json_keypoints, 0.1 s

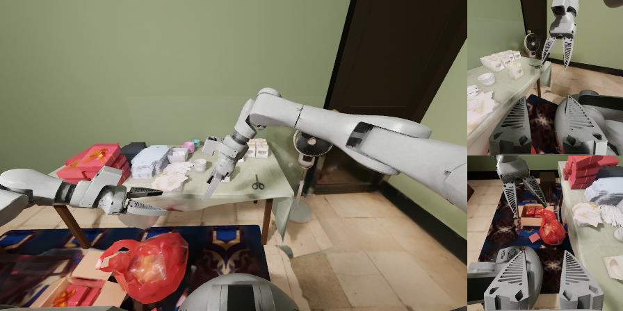R 369 127 192, 0 50 -87, 100 0 0, 95. L 320 294 172, 40 -76 -52, -88 -47 0, 102. Base. Camera -126 24 599, 89 0 -46, 0 -100 0
{"right": {"points": [369.5, 67.0, 296.2, 311.4, 126.7, 192.4, 426.6, 126.9, 192.0]}, "left": {"points": [271.7, 384.9, 234.3, 265.5, 265.5, 172.3, 373.5, 322.5, 172.2]}, "base": [0.0, 0.0, 0.000]}

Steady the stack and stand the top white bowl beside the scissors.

{"right": {"points": [369.4, 67.1, 296.3, 311.4, 126.8, 192.5, 426.7, 127.0, 192.1]}, "left": {"points": [271.6, 385.0, 234.2, 265.6, 265.7, 172.2, 373.5, 322.5, 172.3]}, "base": [10.1, 0.3, 0.000]}
